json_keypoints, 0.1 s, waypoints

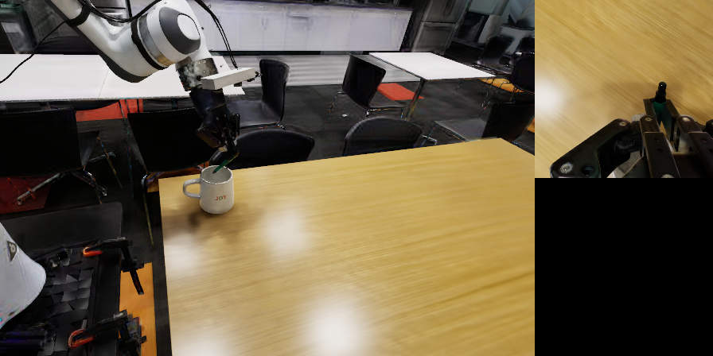R 493 126 197, 29 -44 -85, -83 -56 0, 14. Camera 325 -471 579, 33 74 -59, 93 -36 9
{"arm": {"points": [457.9, 178.8, 298.7, 507.2, 135.3, 196.8, 478.5, 116.1, 197.0]}}

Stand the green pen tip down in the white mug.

{"arm": {"points": [447.6, 202.6, 230.9, 491.0, 152.9, 130.2, 473.8, 142.1, 130.1]}}
